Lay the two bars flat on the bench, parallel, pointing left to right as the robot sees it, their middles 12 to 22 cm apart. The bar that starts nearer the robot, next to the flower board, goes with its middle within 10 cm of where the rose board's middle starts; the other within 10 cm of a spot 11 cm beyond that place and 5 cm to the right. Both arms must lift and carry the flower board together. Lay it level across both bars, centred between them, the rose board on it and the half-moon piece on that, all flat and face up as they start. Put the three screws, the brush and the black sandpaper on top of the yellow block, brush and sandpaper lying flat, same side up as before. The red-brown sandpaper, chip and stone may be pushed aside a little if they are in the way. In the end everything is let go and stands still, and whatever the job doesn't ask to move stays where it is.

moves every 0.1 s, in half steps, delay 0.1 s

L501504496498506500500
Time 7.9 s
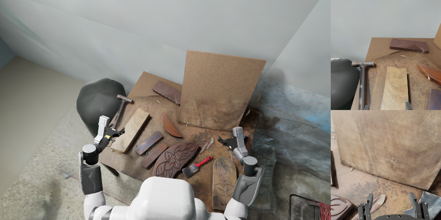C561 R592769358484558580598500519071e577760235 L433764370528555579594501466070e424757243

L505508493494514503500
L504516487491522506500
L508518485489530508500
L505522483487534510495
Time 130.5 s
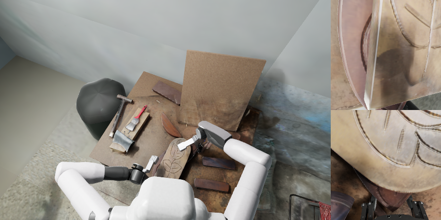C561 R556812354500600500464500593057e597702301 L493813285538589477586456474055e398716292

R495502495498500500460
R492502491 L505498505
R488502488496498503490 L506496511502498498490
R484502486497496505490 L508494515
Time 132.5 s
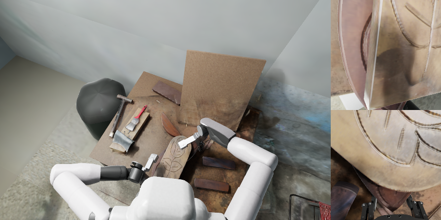C561 R555801354500600500464500593056e600696299 L492803284538589477586456474054e395714289

R482498489 L515488518505498495490
R482498491 L515490518505498495490
R482498491 L515490518505498495490
R482498489 L515490520505498495490
R496494488 L531486515505498495490
R510490488496494503490 L548482510505496495490
R526488486496492503490 L569478503505494495490
R536488482496492503490 L581478499505494495490
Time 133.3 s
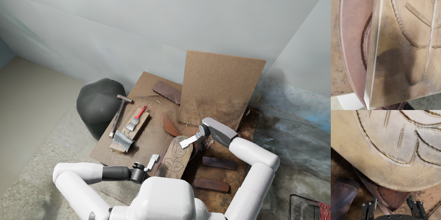C561 R558800354500600501463499593056e602695298 L497802283538590478587457476054e397716291

R527492481496492503490 L569480503505494495490e538544512
R528494483496492503490 L571482503505494495490e541550506
R534496484496490503490 L581486501505492493490
R540498483496492503490 L583486503505492493490
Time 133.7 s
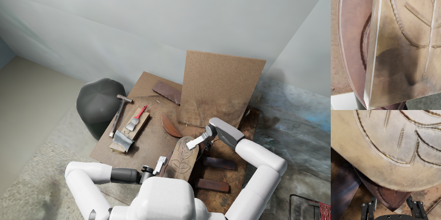C561 R567799353500600500459499591056e607693294 L508801280539590479588457479054e406725294

R540500483496492503490 L583486503505492493490
R544500483498492502490 L587486502505492493490e565556500
R542500483498492502490 L586486504505492493490e564556494
R542500483496492501490 L587486502503492493490
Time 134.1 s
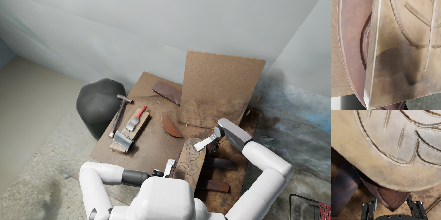C561 R578799351500600501455499589056e611692290 L522801276539590481589457482054e418734296

R542502485496492503490 L588486504505492493490
R542502485496494503490 L584486507505492493490
R542502485496494503490 L584486507505490493490e570532493
R544502485498492502490 L588486506507490495490e575532488
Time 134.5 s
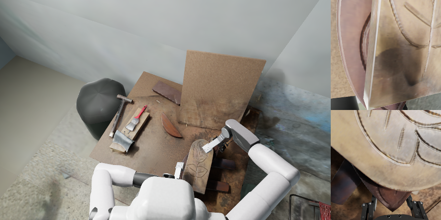C561 R588799350500600500451500587056e615692286 L536801273540590482589457486054e431741296

R544502485498492502490 L586486504505490493490
R546502483496494501490 L586486504505492493490
R546502484496494501490 L586486506505490493490
R544502485496494503490 L584486507505490495490
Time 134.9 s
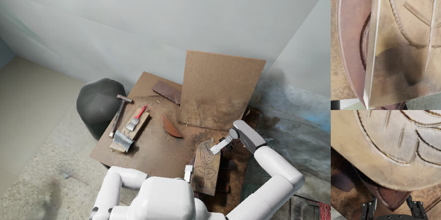C561 R599798349500600500448500585056e617691282 L550801269541590484590457490054e445746294

R544504483496492503490 L582488505505492495490
R546504483498492502490 L582490505505492495490
R540504483498494502490 L574490506505492495490
R532514483496496501490 L560498511505494495490
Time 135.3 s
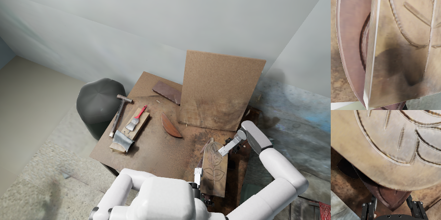C561 R608798348500600501444499583056e619691280 L563800266542590485590457494054e458747291

R522522486 L549506514507494495490
R512522484 L535504515505494495490
R502524486496496501490 L523506517505496495490
R496526486 L517510520505498495490
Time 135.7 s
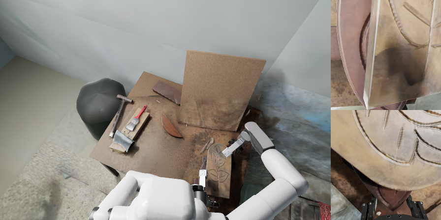C561 R613801348500600501443499582055e619692280 L569803265542590487590457496053e465747289

R496520486 L515504520505498495490
R497518484494498501490 L515500518505498493490
R497518484 L513502520505498493490
R495518483 L509502521505498495490
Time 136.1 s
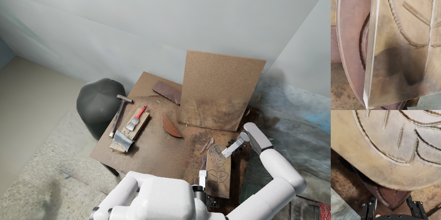C561 R613803348500600501443500582055e619693281 L570806265543589486590457496053e465748288

R495514483494498503490 L507498521506496497490
R498508486 L507496517506498497490
R500506488498498500490 L506498513504498499490
R503504491 L504498510
